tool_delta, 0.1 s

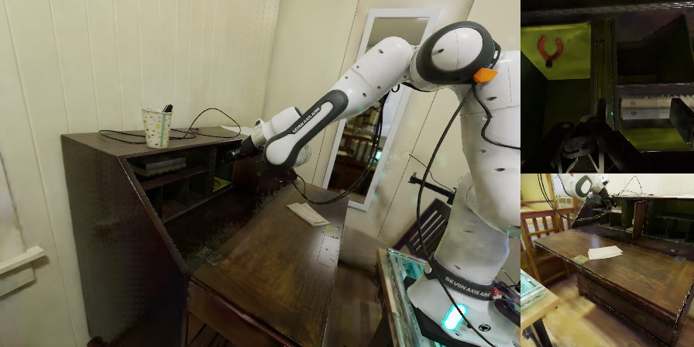R -94 241 779, -65 66 38, -51 -1 -86, 61. Camera 427, 5 32 95, 99 -16 0

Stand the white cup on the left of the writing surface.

R457549468495498495501
